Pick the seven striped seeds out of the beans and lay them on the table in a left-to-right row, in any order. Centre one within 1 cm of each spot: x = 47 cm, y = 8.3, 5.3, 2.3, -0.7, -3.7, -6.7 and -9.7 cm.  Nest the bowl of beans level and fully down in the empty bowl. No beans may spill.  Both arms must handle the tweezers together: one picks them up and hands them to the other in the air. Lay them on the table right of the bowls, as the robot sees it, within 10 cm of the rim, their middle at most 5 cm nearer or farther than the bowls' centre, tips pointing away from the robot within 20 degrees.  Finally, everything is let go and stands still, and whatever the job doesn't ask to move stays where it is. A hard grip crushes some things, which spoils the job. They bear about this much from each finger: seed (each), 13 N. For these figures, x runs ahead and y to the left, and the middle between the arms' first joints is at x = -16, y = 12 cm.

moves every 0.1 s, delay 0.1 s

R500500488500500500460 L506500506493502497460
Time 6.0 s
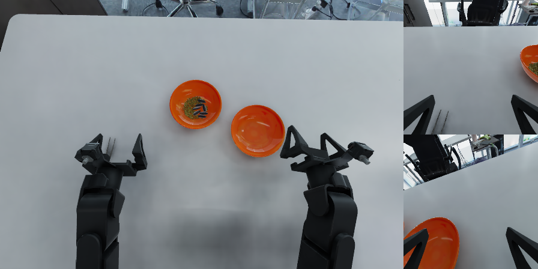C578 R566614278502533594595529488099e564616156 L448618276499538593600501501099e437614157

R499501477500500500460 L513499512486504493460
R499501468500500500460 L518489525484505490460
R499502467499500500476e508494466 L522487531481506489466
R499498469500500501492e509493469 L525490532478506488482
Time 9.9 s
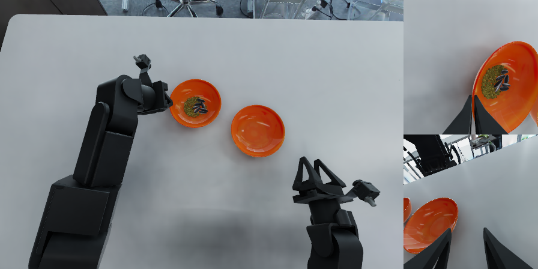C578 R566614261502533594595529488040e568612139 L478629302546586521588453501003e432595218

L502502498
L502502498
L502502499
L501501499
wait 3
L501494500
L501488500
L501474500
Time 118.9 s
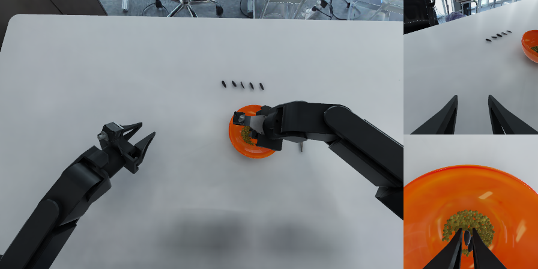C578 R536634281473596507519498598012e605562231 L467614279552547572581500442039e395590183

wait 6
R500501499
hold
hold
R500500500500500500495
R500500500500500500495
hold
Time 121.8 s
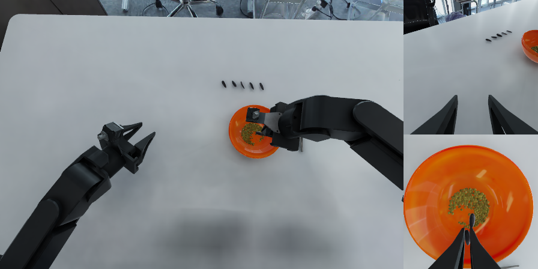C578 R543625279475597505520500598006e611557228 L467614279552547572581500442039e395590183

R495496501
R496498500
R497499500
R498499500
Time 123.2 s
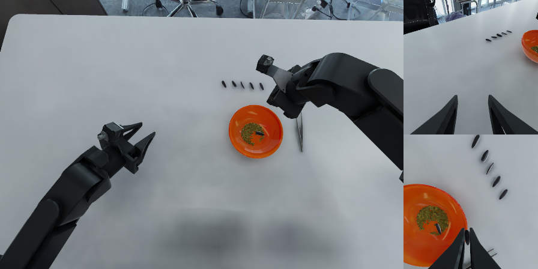C578 R546616302478596517559499580006e605555234 L467614279552547572581500442039e395590183

R528510558499531499500
R522525536498525498500
R517538517497520498500
R514545504497516498500
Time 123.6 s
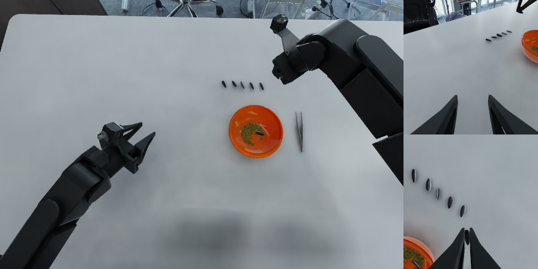C578 R552620323485596525585499552006e592555241 L467614279552547572581500442039e395590183

R512550496497514498500e482525497
R510541492497509498500e488521496
R507528492497505500500
R509516497498503499500
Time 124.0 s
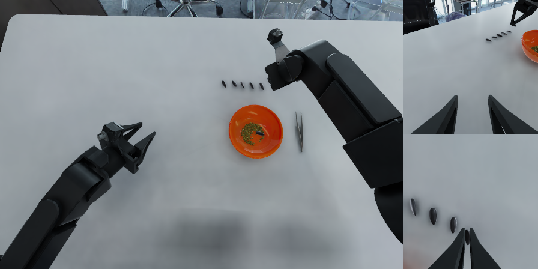C578 R553634322489596525591500542006e586560242 L467614279552547572581500442039e395590183

R509513498
R506511498
R506508498
R507506498
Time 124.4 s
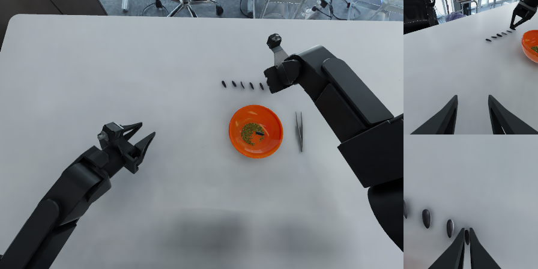C578 R553636322489596524591500541006e585561242 L467614279552547572581500442039e395590183

R507506498
R507505498
R507505498
R505504498
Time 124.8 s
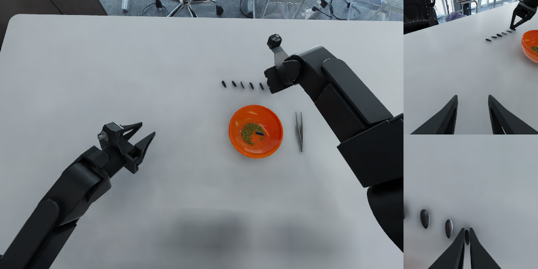C578 R554636322489596524591500541006e585561242 L467614279552547572581500442039e395590183

R504504498
R503502499
R502501499
hold
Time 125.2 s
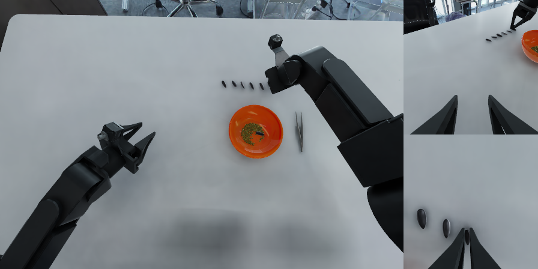C578 R555636322490597524592500540006e585561242 L467614279552547572581500442039e395590183

hold
R501499500500500500510
R501500500500500500510
R500500500500499500506
hold
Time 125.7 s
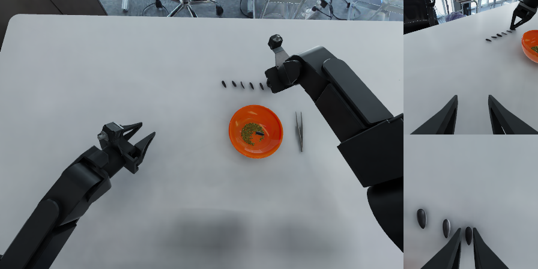C578 R554636322489597524591500541015e585561242 L467614279552547572581500442039e395590183

hold
hold
R501490500
R501480500500499500500
R499462501502491501500
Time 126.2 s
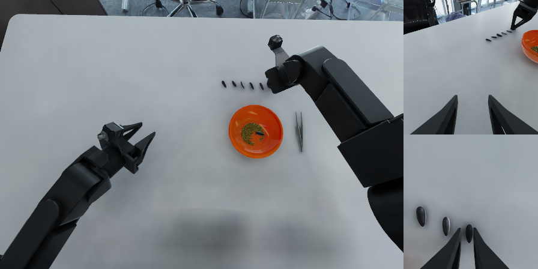C578 R555636321491597522591500541015e586560242 L467614279552547572581500442039e395590183

R499447502502486501500
R496447489504479501510
R490458471505472502510
R486480449503469501506
